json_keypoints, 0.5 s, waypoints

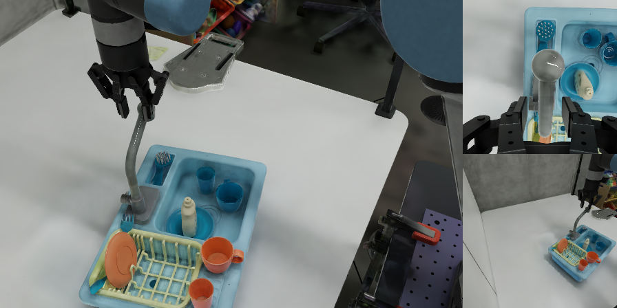R 662 9 313, -1 0 -100, -96 -27 1, 33. Camera 215 508 887, 31 -61 -73, -89 -46 0
{"arm": {"points": [663.3, 8.6, 432.6, 687.8, 16.2, 312.4, 636.8, 1.6, 312.8]}}

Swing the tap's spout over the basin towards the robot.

{"arm": {"points": [660.8, 8.0, 432.7, 685.6, 15.8, 312.6, 634.6, 1.0, 312.9]}}
